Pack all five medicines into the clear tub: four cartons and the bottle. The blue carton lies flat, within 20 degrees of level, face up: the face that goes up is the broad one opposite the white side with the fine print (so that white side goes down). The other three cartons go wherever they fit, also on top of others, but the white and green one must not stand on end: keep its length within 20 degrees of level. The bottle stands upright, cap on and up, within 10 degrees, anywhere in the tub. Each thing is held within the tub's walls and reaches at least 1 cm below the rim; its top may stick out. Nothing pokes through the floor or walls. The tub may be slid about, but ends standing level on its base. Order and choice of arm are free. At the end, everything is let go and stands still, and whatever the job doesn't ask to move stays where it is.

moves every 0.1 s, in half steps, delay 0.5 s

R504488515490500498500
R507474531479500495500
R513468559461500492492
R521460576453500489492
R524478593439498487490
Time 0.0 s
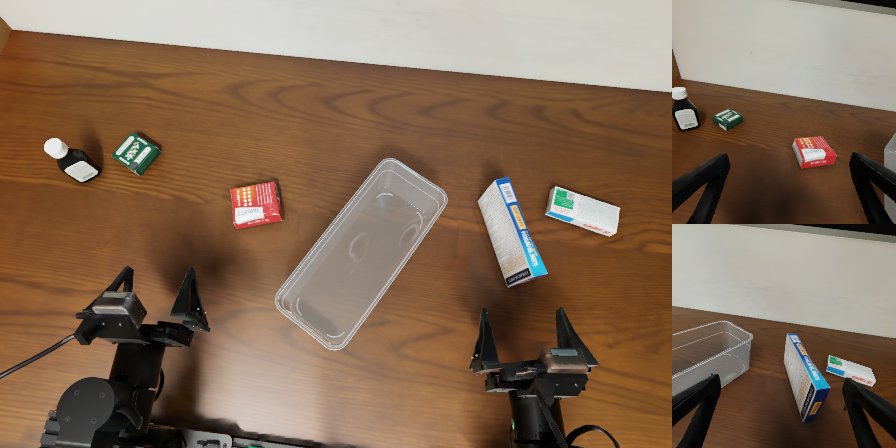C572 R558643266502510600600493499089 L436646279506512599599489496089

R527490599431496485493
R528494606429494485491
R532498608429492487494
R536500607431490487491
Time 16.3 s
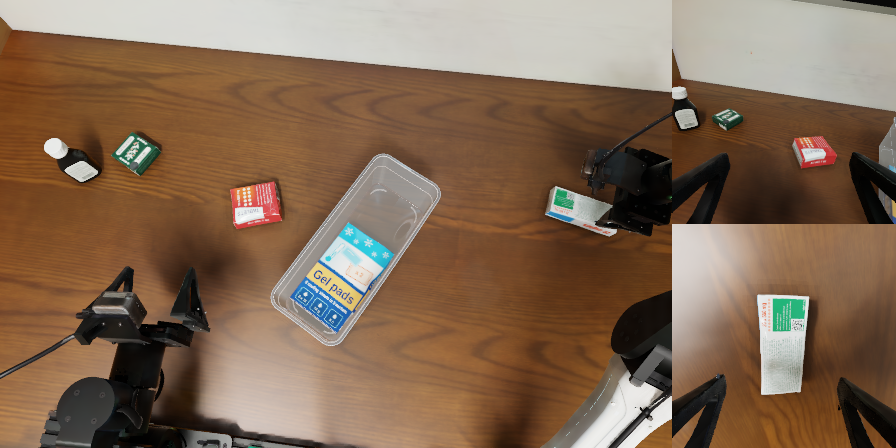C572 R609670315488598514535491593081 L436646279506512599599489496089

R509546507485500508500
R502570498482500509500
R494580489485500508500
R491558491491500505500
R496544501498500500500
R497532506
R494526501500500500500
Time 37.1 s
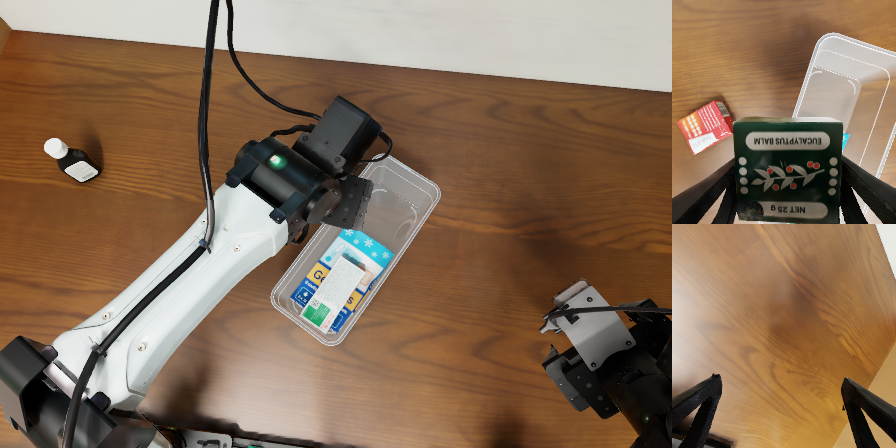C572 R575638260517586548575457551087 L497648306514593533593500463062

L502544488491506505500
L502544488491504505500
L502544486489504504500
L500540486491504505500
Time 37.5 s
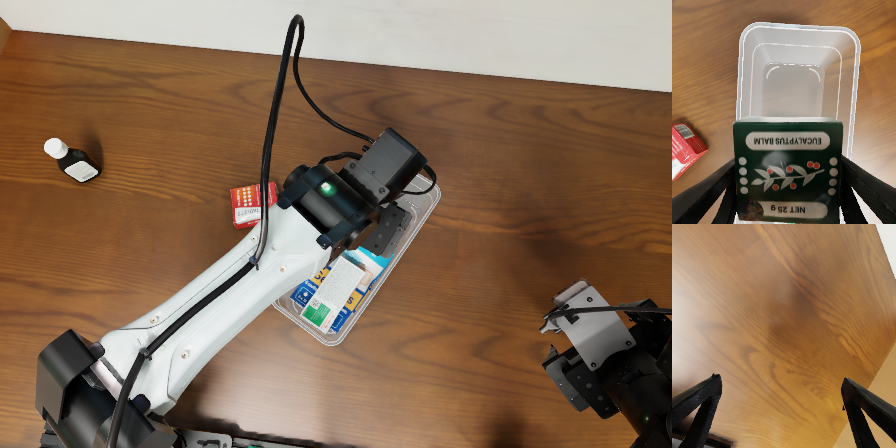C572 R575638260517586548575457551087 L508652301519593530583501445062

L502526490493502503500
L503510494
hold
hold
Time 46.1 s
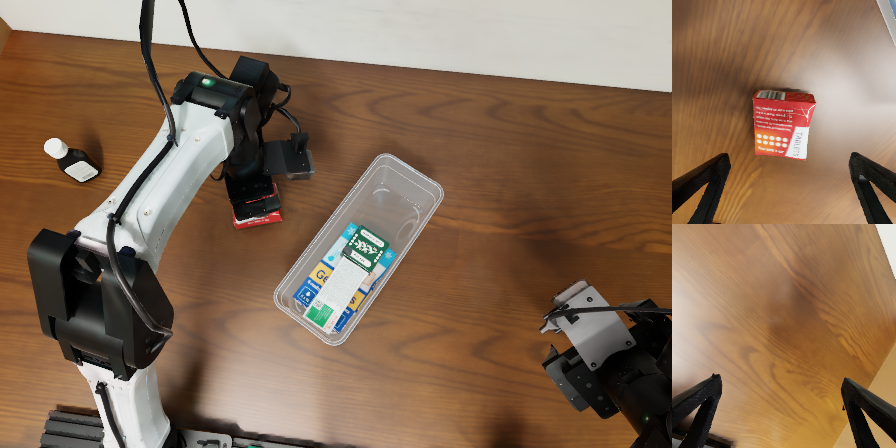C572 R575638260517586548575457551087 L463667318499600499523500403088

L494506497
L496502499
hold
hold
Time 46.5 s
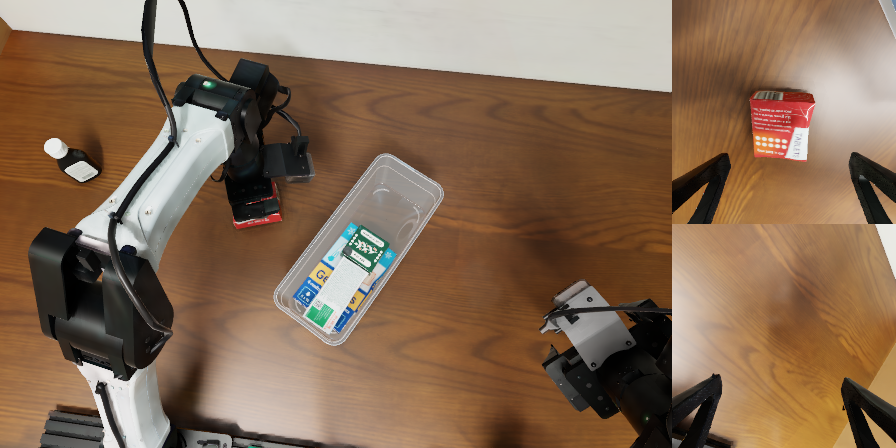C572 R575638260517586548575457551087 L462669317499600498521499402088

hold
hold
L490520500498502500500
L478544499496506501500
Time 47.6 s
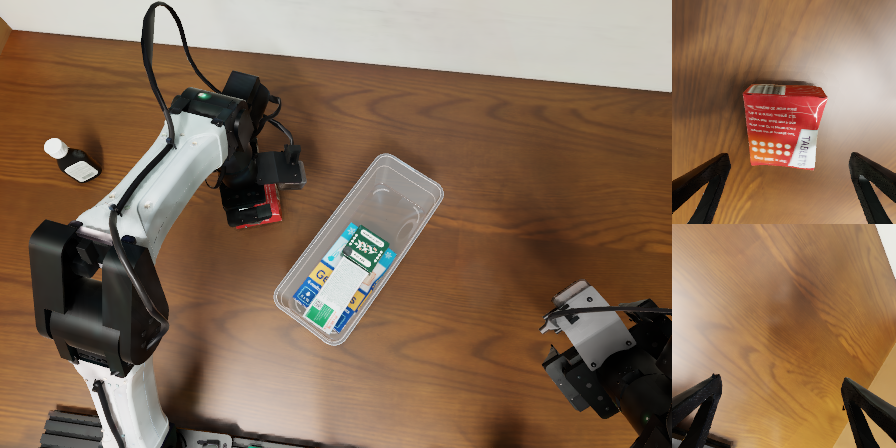C572 R575638260517586548575457551087 L459676317499600498520498402088

L500520498
L500516498498500500494
L500512498498500500494
L501510496498500500488
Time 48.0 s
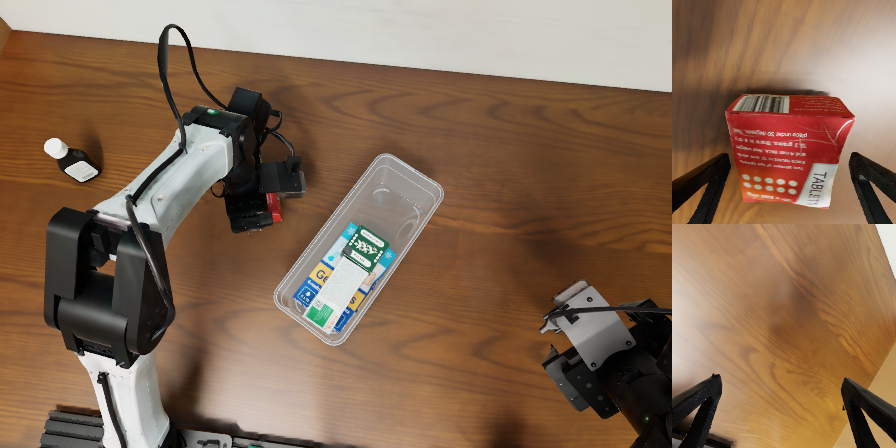C572 R575638260517586548575457551087 L458685318499600498519498402088

L500508498498500500488
L501508496498500500488
L500508498498500500488
L500506498498500500488
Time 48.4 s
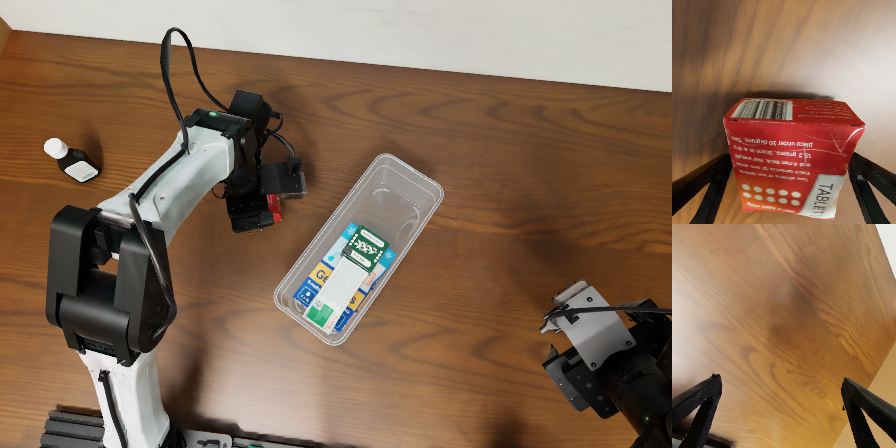C572 R575638260517586548575457551087 L458686318499600499519499402085

L500506498498500500488
L500506498498500500488
L500506498498500500488
L500506498498500500494
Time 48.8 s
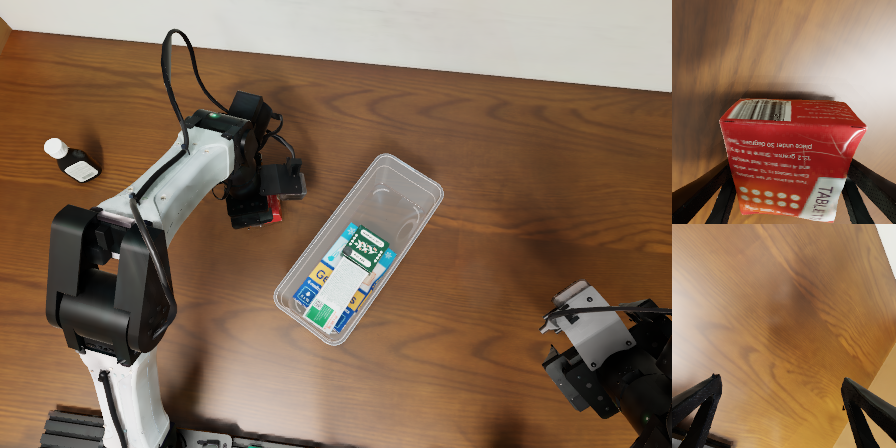C572 R575638260517586548575457551087 L458687318499600498519499402067

L500506498498500500494
L500506498498500500494
L500504498498500500504
L500504498
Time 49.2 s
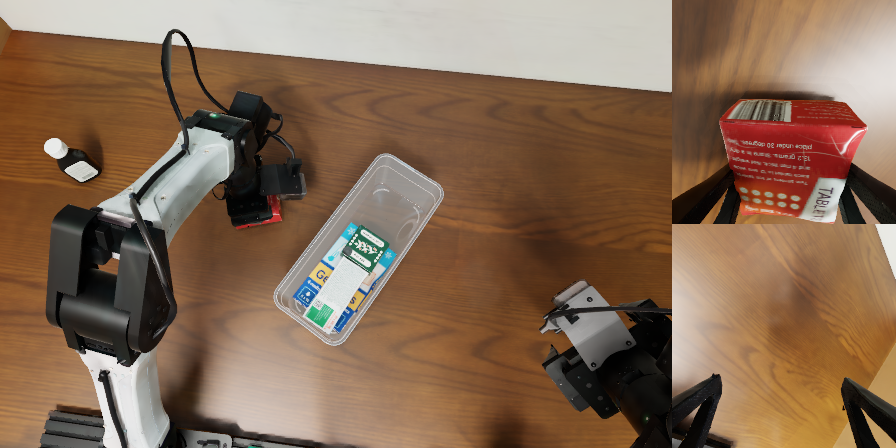C572 R575638260517586548575457551087 L458687318499600498519499402060

L500504498
L500504498
L500504498
L500504498
L500504498
L505452517510500498500
L510400538521500495500
L518356531525506494500
L525322522529512492500
L531298499529520492500
L540284488531528493500
L559300460527538494500
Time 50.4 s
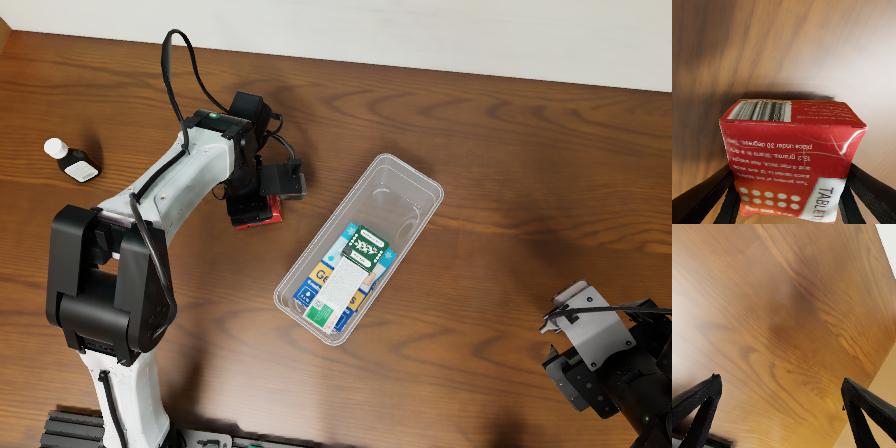C572 R575638260517586548575457551087 L458686318499600498518498402060

L574324437521546495500
L588378402510552498500
L595422383504554499500
L603460372502560500500
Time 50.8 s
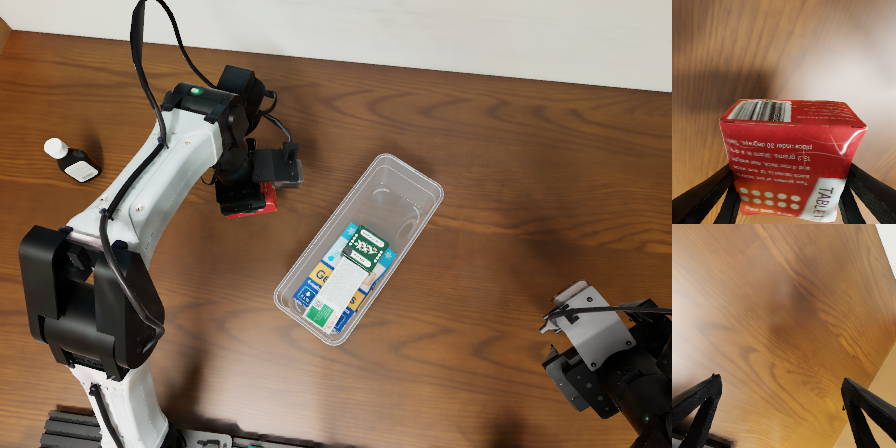C572 R575638260517586548575457551087 L459668317499600500515500401060

L603484366500564502500
L593502385502560498500
L583510406507556495500
L565514435507544493500
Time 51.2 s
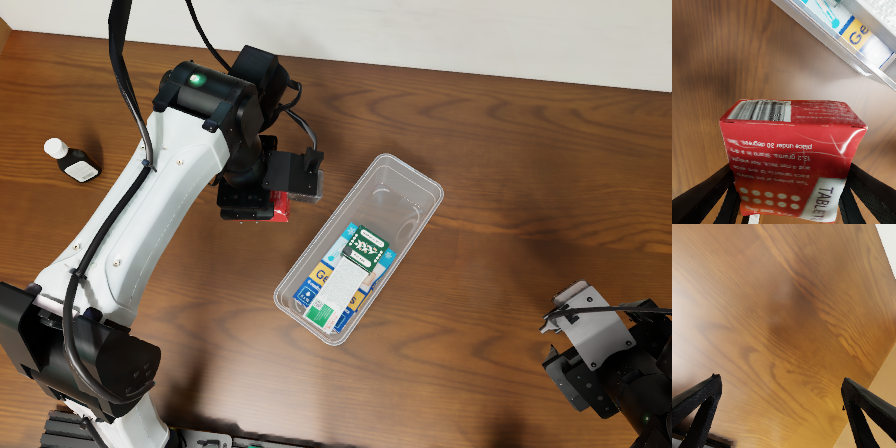C572 R575638260517586548575457551087 L470649305500600501492501400060

L554516452505536495500
L533498473505522495500
L519486483505514495500
L510482489505508495500
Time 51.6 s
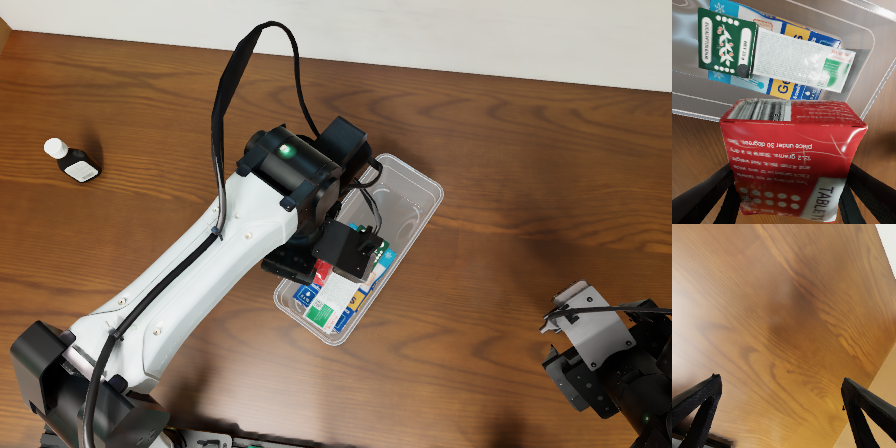C572 R575638260517586548575457551087 L486653285496600496459494409060

L509482491505506495500
L509482491505504495500
L509480491505504495500
L509482493505504495500
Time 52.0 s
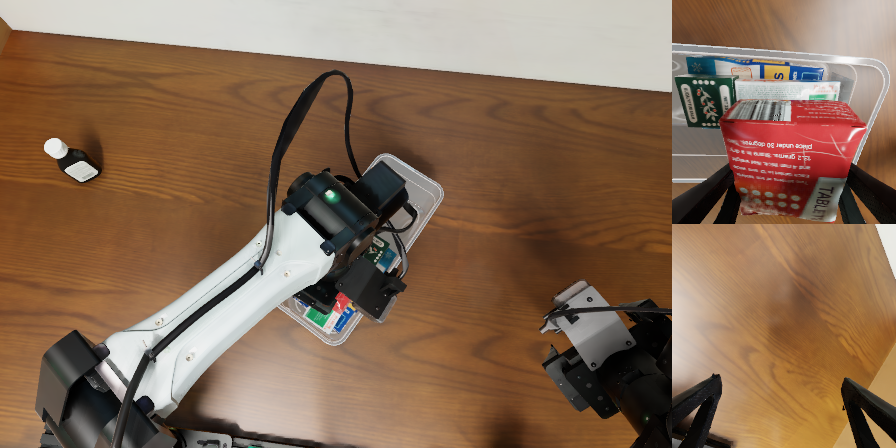C572 R575638260517586548575457551087 L493658279495600496445494417060

L505482495505502495500
L502482498505500495500
L500484498
L502492500
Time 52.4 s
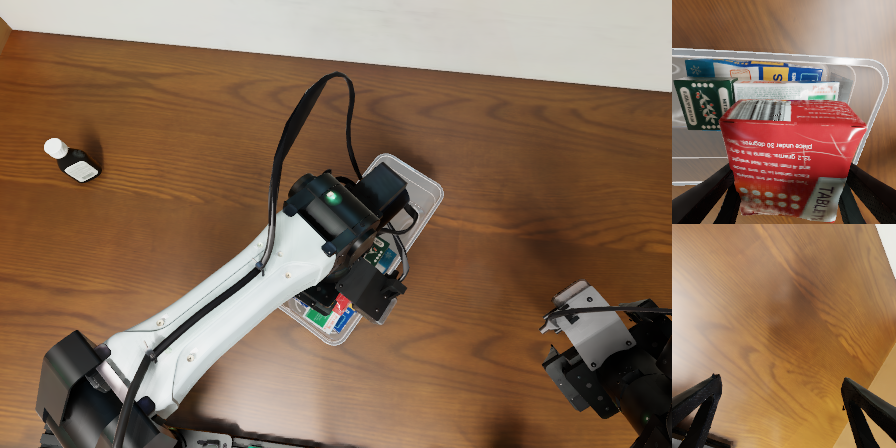C572 R575638260517586548575457551087 L493658279495600496444494418060

hold
hold
hold
L496528497498500502500
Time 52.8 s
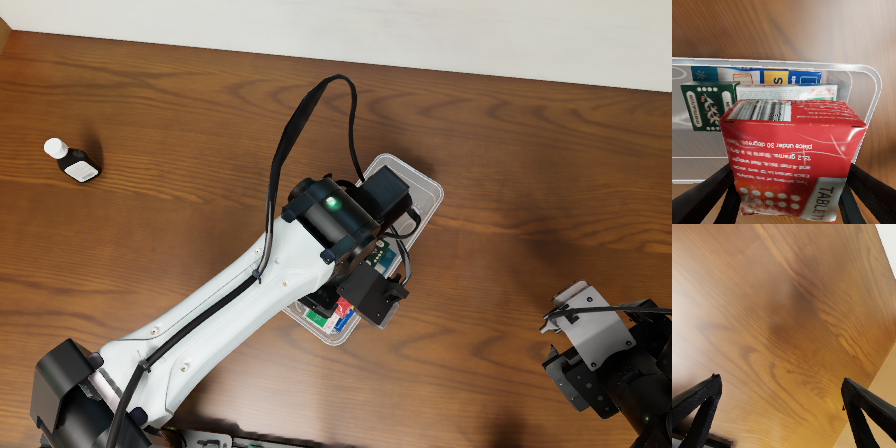C572 R575638260517586548575457551087 L494657278497600498442497418060

L491554495495502505500
L490574497495502505500
L493580503
L497568506497500504500
L497556506497500504500
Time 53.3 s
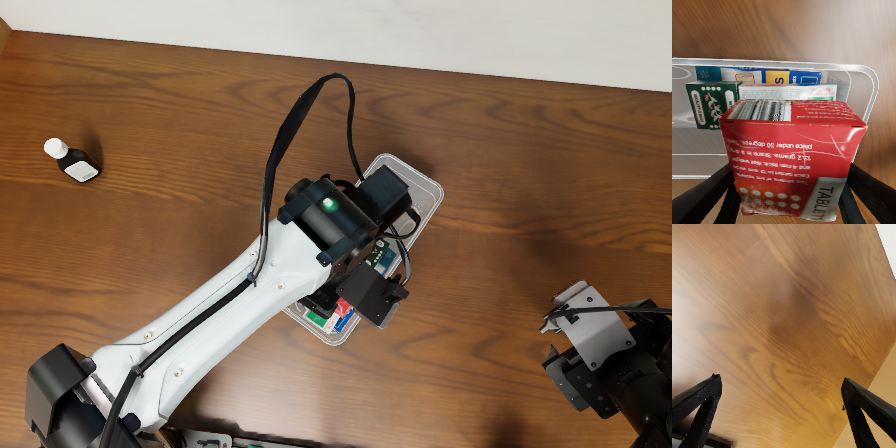C572 R575638260517586548575457551087 L495656278498600499442498418060

L495542503495500505500
L492532501495500505500
L492526501495500507500
L492524499495500507500
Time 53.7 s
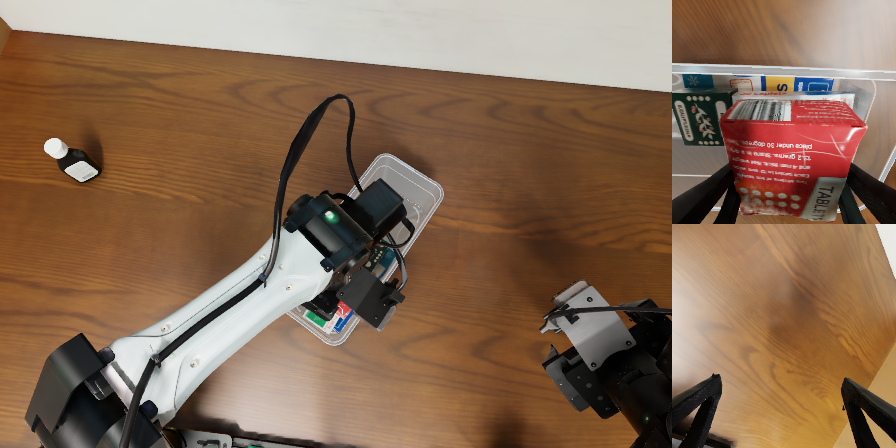C572 R575638260517586548575457551087 L495666278499600500442500419060

L492522501495500505500
L492522501495500505500
L492518501495500505500
L496512499
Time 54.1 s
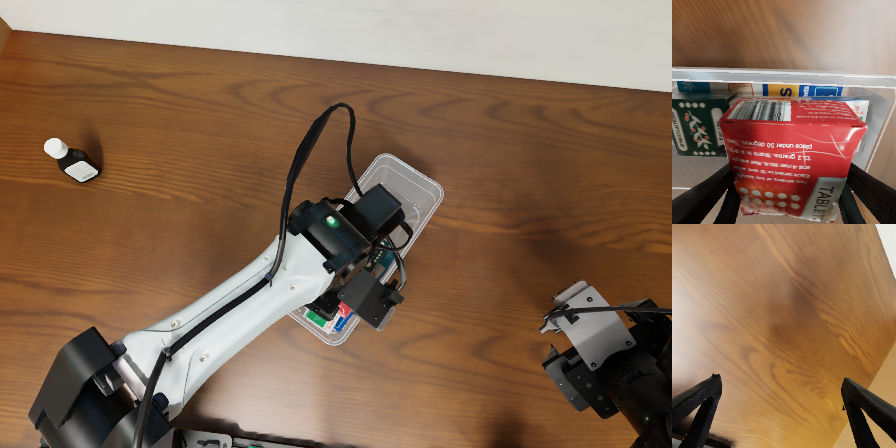C572 R575638260517586548575457551087 L496669279500600501442501419060

L498506500
hold
hold
hold
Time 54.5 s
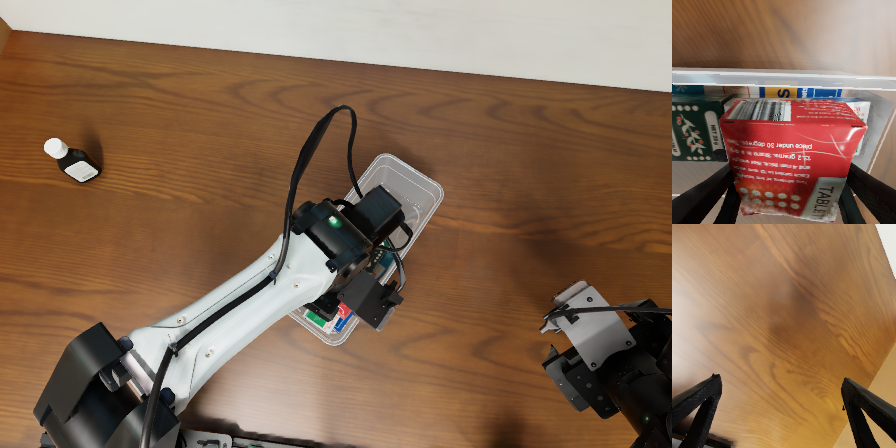C572 R575638260517586548575457551087 L495671278499600500441499419060

L498500500500500500518
L498500500500500500518
L498500500500500500510
hold
hold
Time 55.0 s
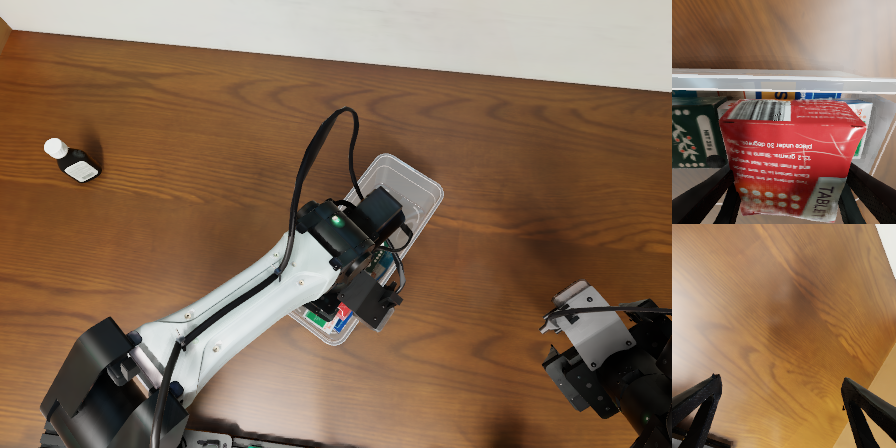C572 R575638260517586548575457551087 L495672278498600499441498419060

hold
hold
hold
L511454510507500495500
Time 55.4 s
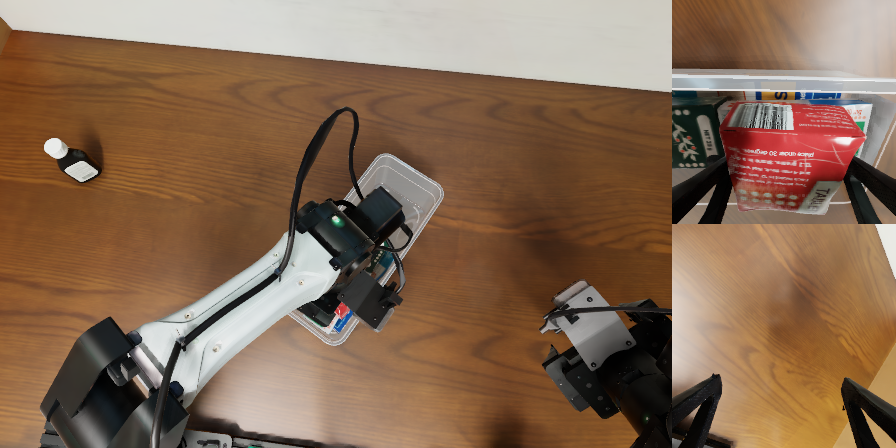C572 R575638260517586548575457551087 L495672278498600499441498419077

L523410520512500488500
L511382522514490486500
L497372522516480486500
L450398525514452488500
L420426536516428488500
L391442548516408488500
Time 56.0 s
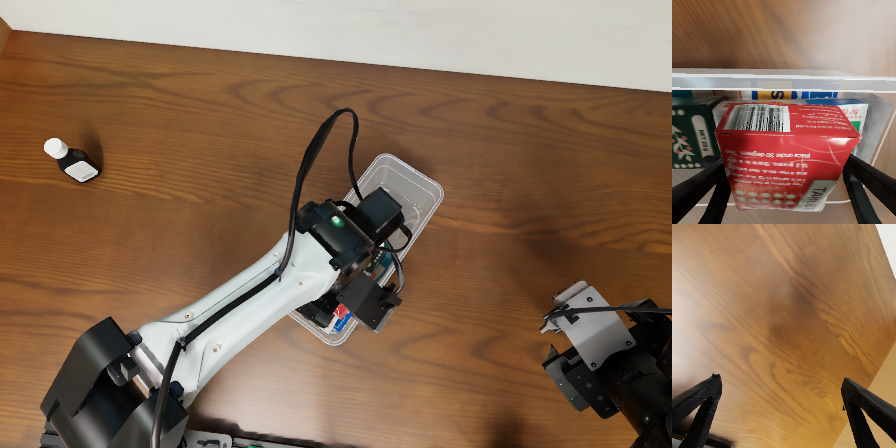C572 R575638260517586548575457551087 L495671278497600498441496419077

L377452548516398488500
L372458555518392487500
L369462563520388487500
L360472568518388487500
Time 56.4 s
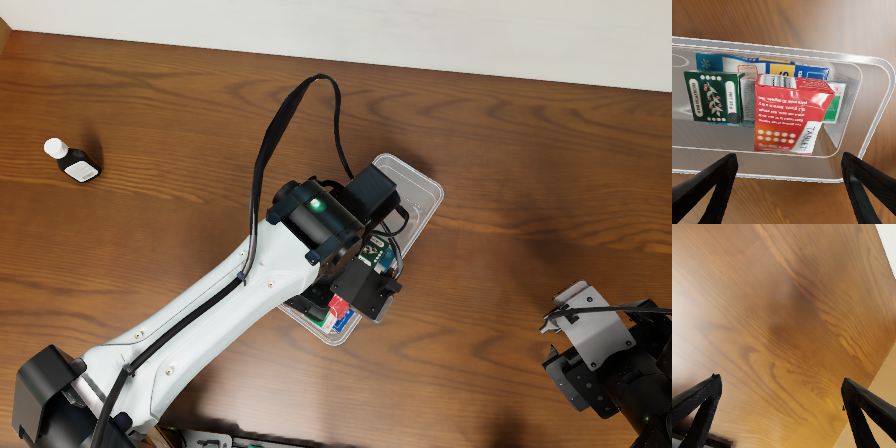C572 R575638260517586548575457551087 L491657280501600501451501413077

L354484569518388487500
L347496572519388485500
L345502573519388485500
L342492579523388483500
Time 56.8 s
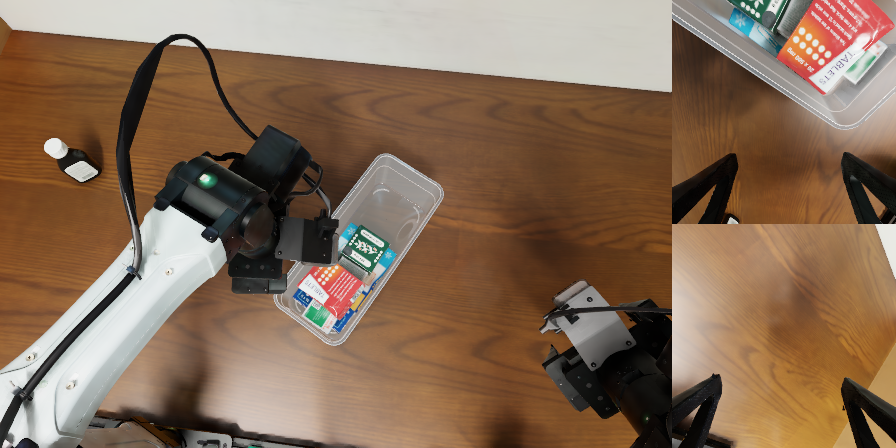C572 R575638260517586548575457551087 L470651289503600509502509400077

L341488585525390484500
L339492587525390482500
L336488592529388482500
L331484589533386483500
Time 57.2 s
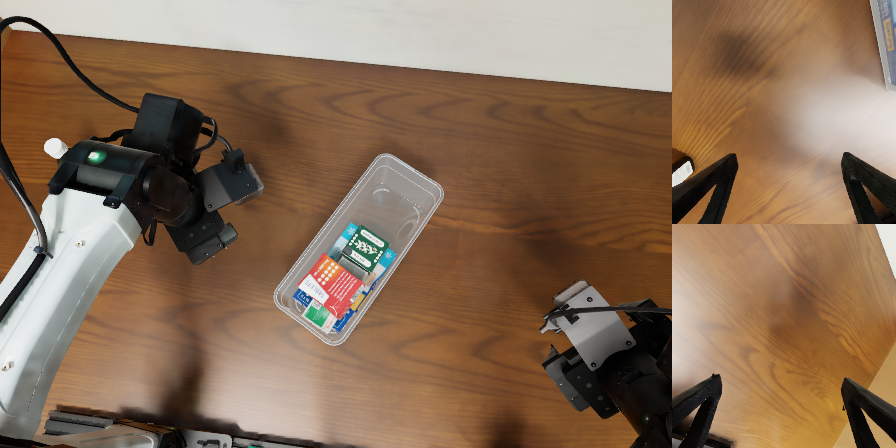C572 R575638260517586548575457551087 L445651301502598520558515420077

L327484589533386483500
L336484578533394483500
L343484573535400485500
L379490548526420490500
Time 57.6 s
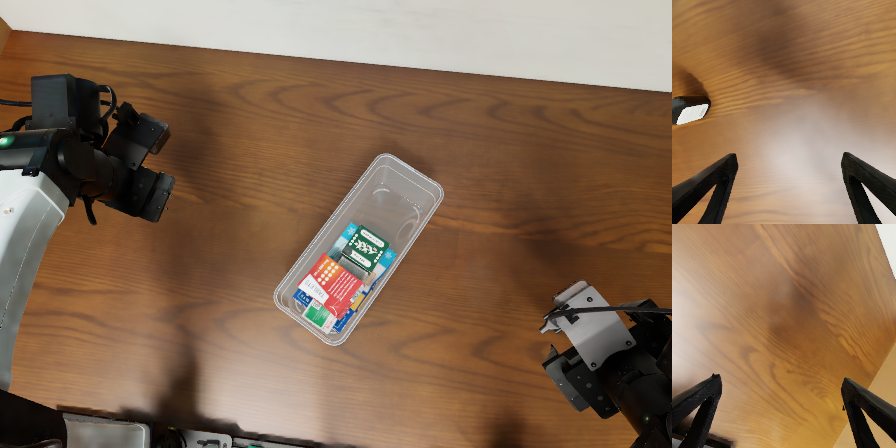C572 R575638260517586548575457551087 L418652314495595530593516467077

L408498530517436493500
L445494516511460496500
L465486515510476500500
L478478515510486503500
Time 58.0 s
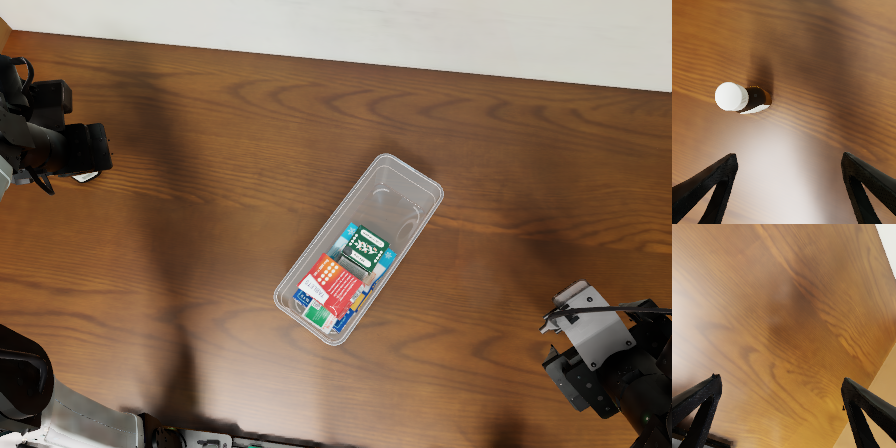C572 R575638260517586548575457551087 L392654327484591538597507523077

L481474515509490505500
L481476515507492505500
L481476515507492507500
L484482510505494505500
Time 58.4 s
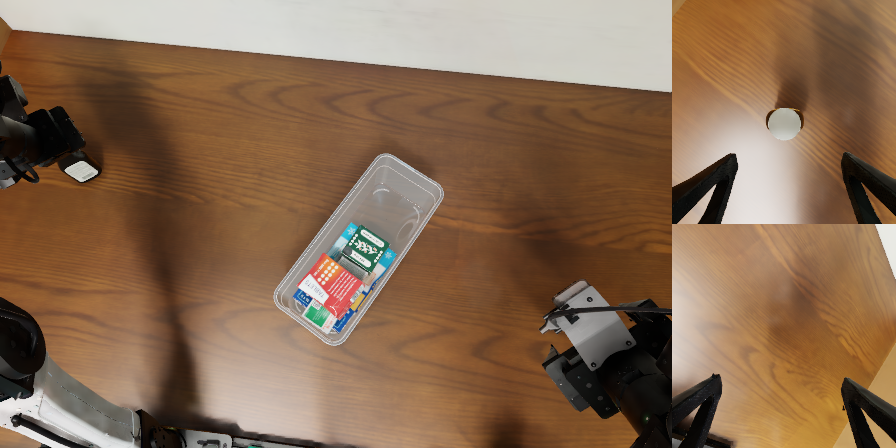C572 R575638260517586548575457551087 L380657330478590537587500550077

L489494504
L494498501
hold
hold
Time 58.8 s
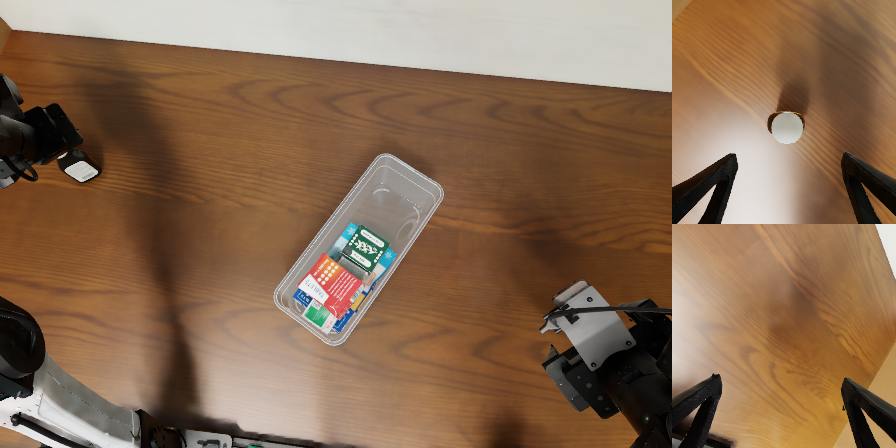C572 R575638260517586548575457551087 L379655331477589539585499553077

hold
hold
hold
L502518502
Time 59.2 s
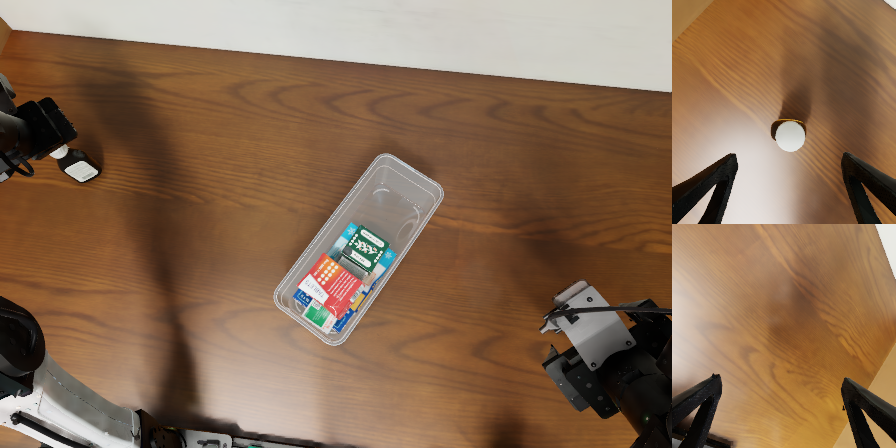C572 R575638260517586548575457551087 L377654332474588539584500555077

L501534504498500500500
L503552505
L508570501490500497500
L509572497490502497500
L509570497492502497500
L511556496492502497500
L511548494492502497500
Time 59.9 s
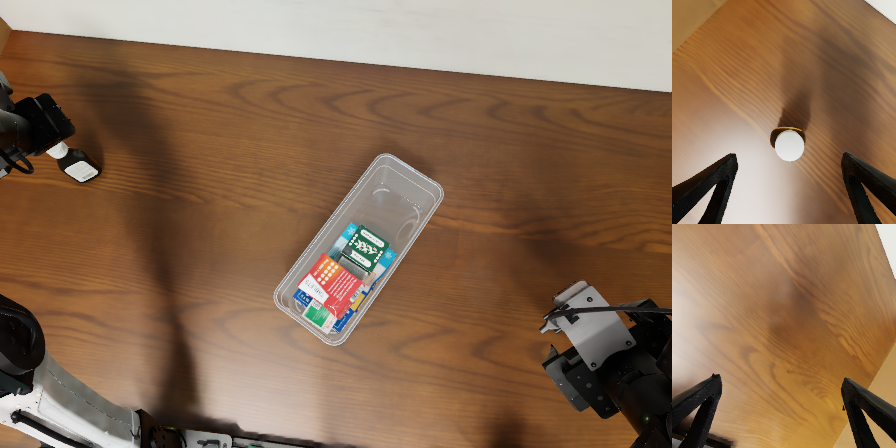C572 R575638260517586548575457551087 L376654335473587542584500555077

L511538492492502497500
L512534490494502497500
L512530488494502497494
L514528486492502497494
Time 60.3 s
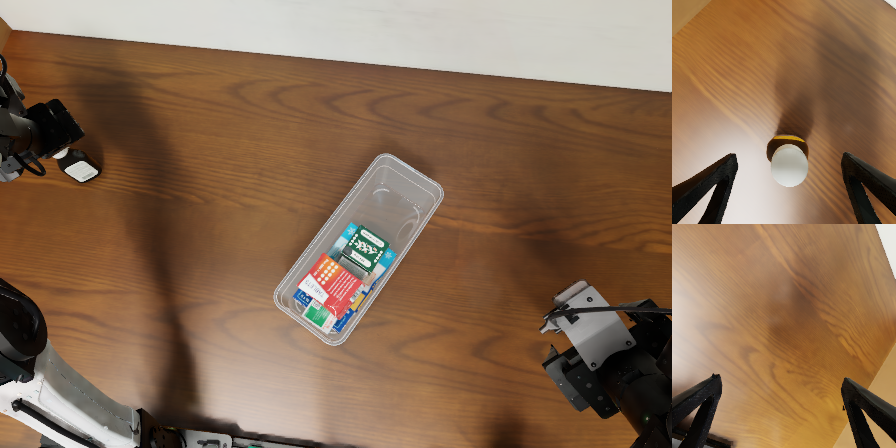C572 R575638260517586548575457551087 L375661337473587542583500555077

L514526486492502497488
L512526486492502497488
L512522488494502497488
L509512495496502497488
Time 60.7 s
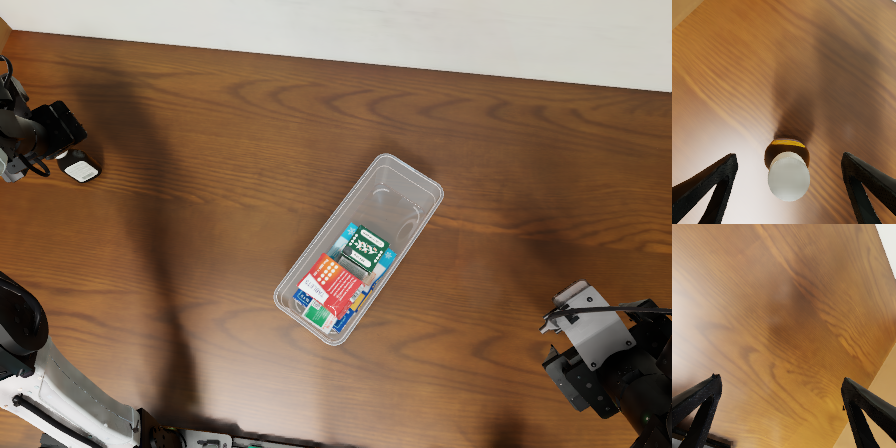C572 R575638260517586548575457551087 L374663338472586542583500555076

L506504499498502500488
L504500501500502500488
L502500500500500500488
L502500500500500500488
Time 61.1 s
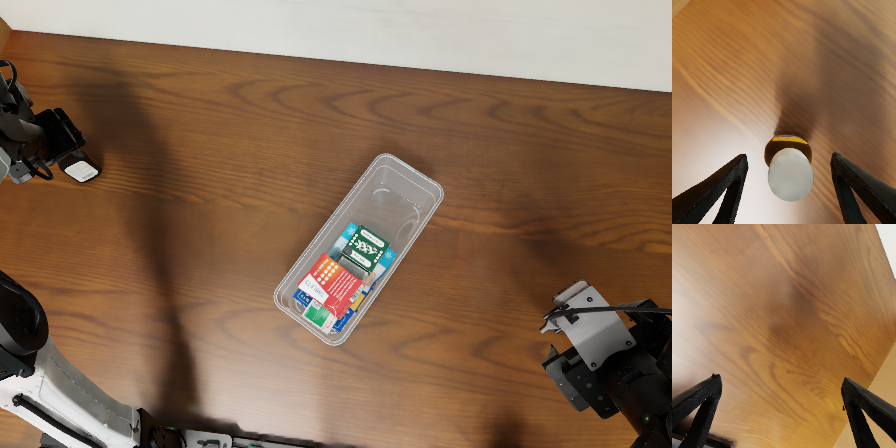C572 R575638260517586548575457551087 L375666336473587540583500555059

L502500500500500500488
L500500500500500500488
L500500500500500500488
L500500500500500500488
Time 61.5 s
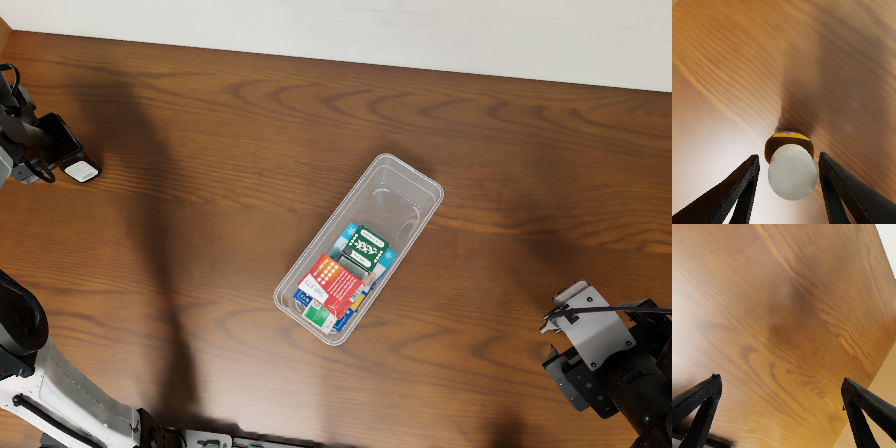C572 R575638260517586548575457551087 L375667336474588540583500555041

L500500500500500500494
L500500500500500500494
L500500500500500500494
L500500500500500500504
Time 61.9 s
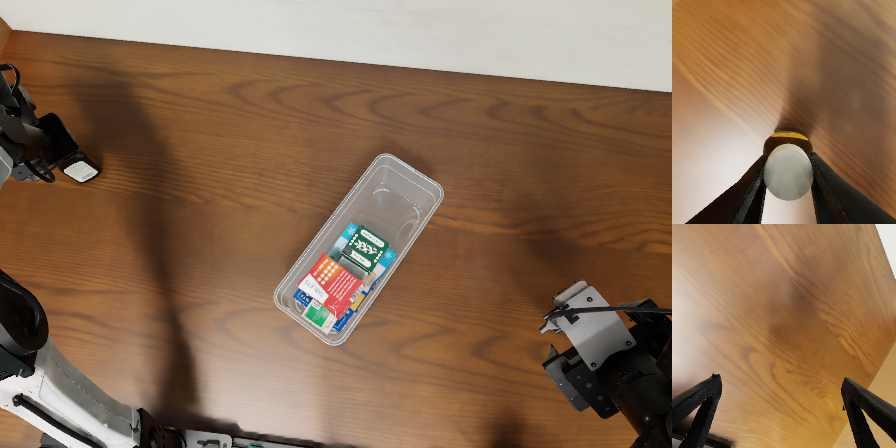C572 R575638260517586548575457551087 L375667336474588539583500555028

hold
hold
L499446506508500503500
L496392512515500506500
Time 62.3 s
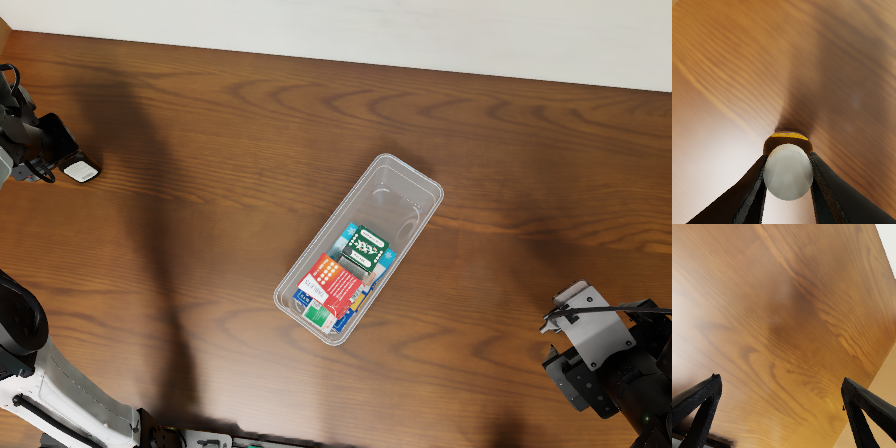C572 R575638260517586548575457551087 L375667336474588539583500555028

L533390499512508504500
L564388494514516504500
L610378495517526507500
L641380491517532507500
L657388492516536504500
L657396490516536502500
L653398489516536502500
L654396487516536502500
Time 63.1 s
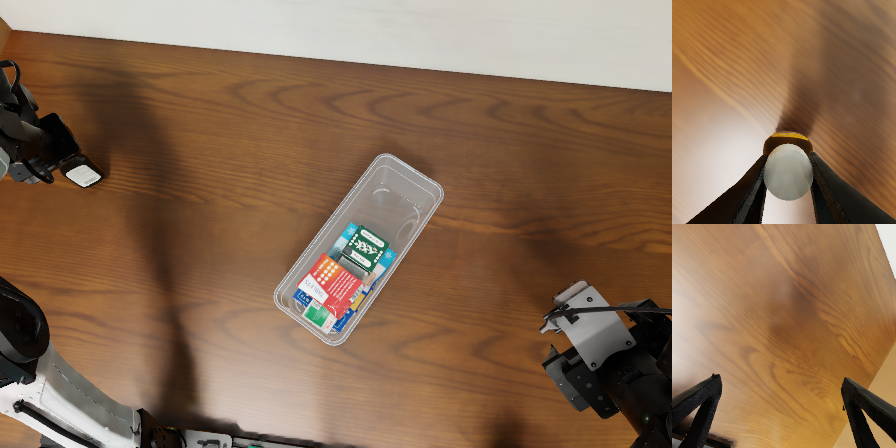C572 R575638260517586548575457551087 L381662332476590537585501552028

L655390491518534501500
L657384494520534499500
L656388500520532499500
L657388504523532497500
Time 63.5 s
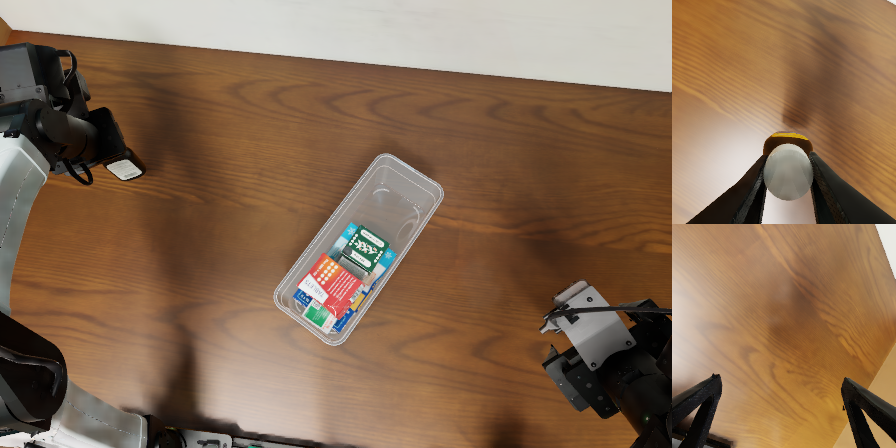C572 R575638260517586548575457551087 L407652331484589542594501534028

L656386500523530495500
L654390495521530495500
L657402494517530496500
L661420494513532496500
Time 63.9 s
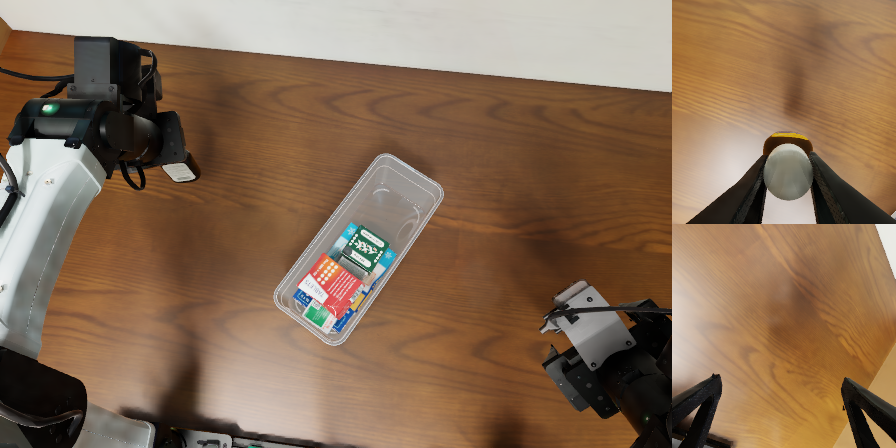C572 R575638260517586548575457551087 L434646327494591542599501512028

L662448488509534497500
L662462484509536495500
L665478483509538495500
L667488481509542493500
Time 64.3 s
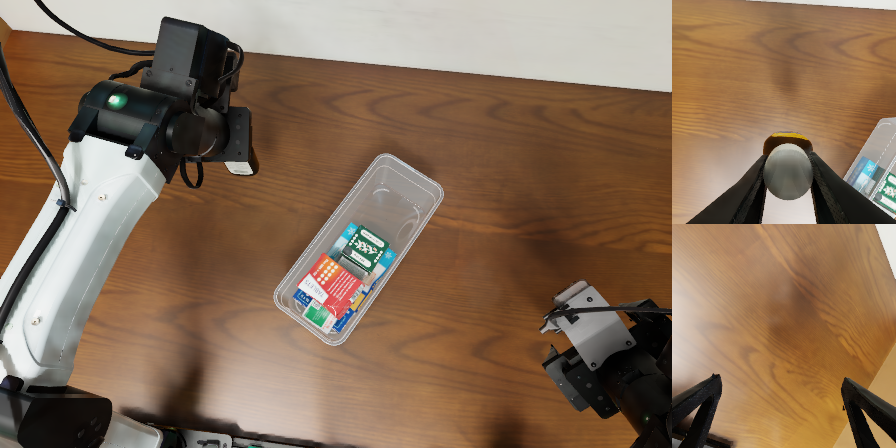C572 R575638260517586548575457551087 L462635325504589546600500491028

L655494481509540493500
L643494479509540493500
L608490482509532493500
L580490480507526495500
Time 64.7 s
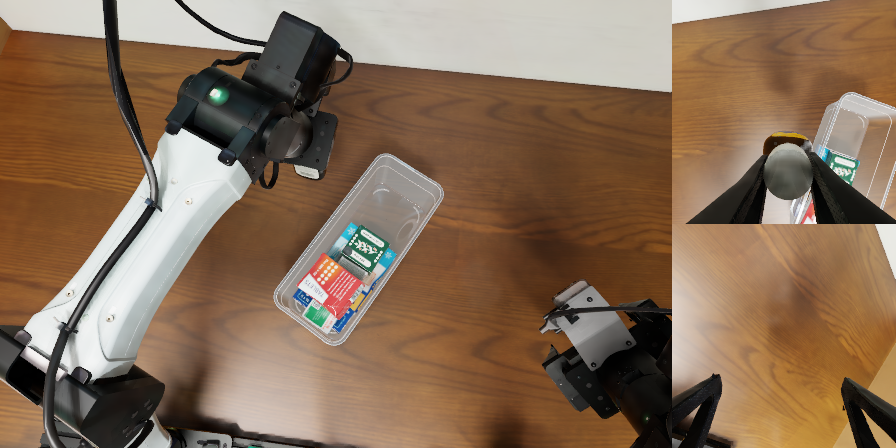C572 R575638260517586548575457551087 L489632322514589543595500469028

L546476491507516495500
L528464502509508491500
L516456504509504491500
L514454504509504491500
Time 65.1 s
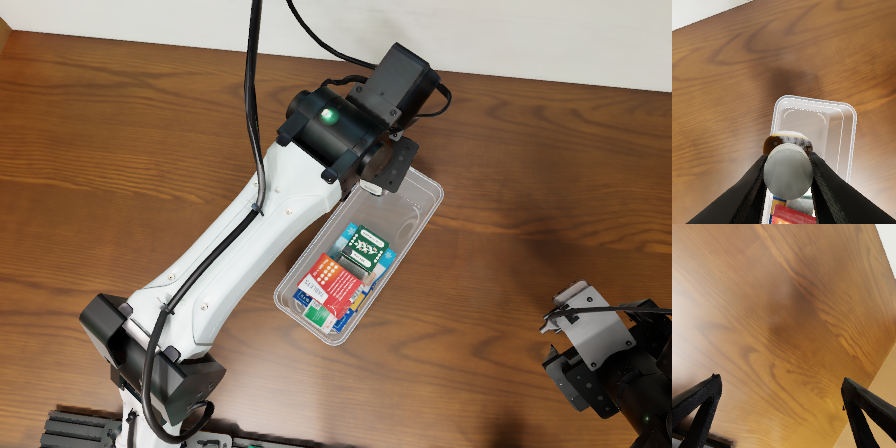C572 R575638260517586548575457551087 L514639318522590538586501450028

L514454504509504491500
L512456504509504491500
L510466502507502493500
L506478499505502495500
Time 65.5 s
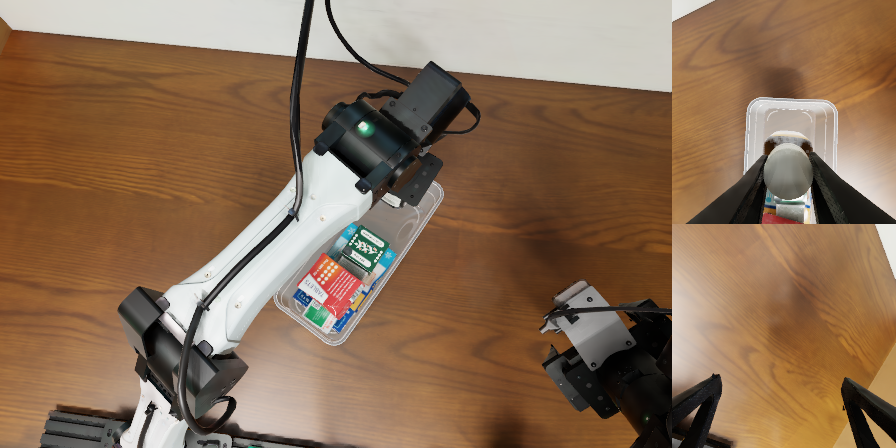C572 R575638260517586548575457551087 L520642315523591535582501443028

L504478499505502495500
L502482498
L500484500
L500484498
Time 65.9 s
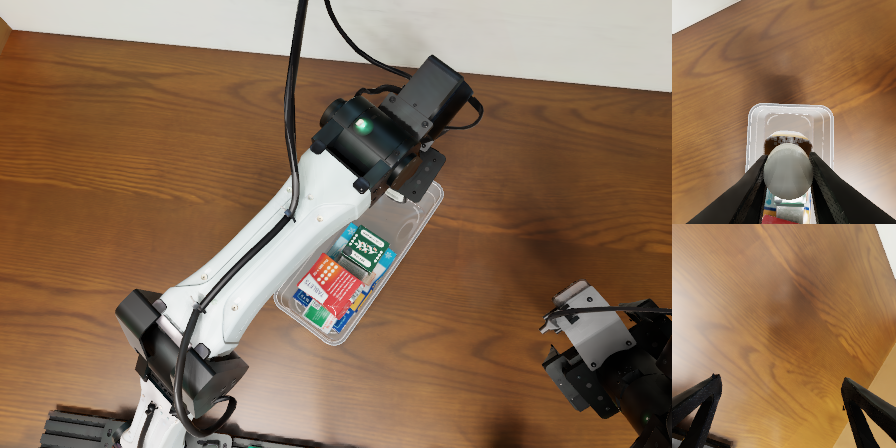C572 R575638260517586548575457551087 L521639316525589537582501443028

L498486498
L498486498
L499488496
L496492497
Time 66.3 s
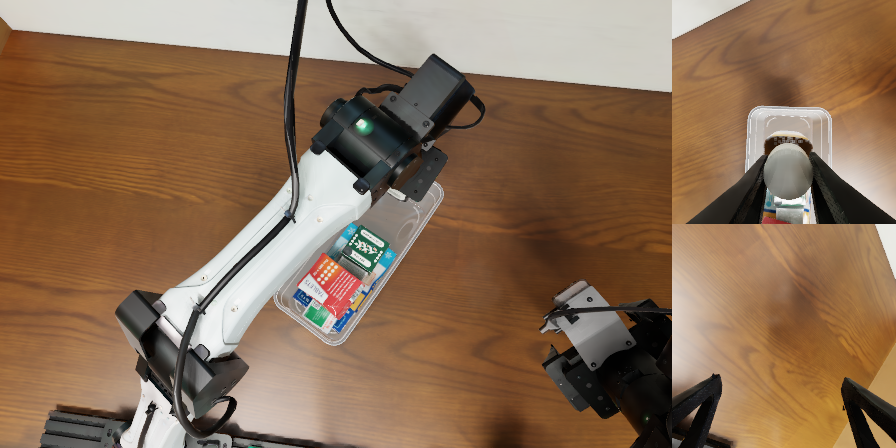C572 R575638260517586548575457551087 L522639317526589538582501442028

hold
L498508498
L498512498
L498512500
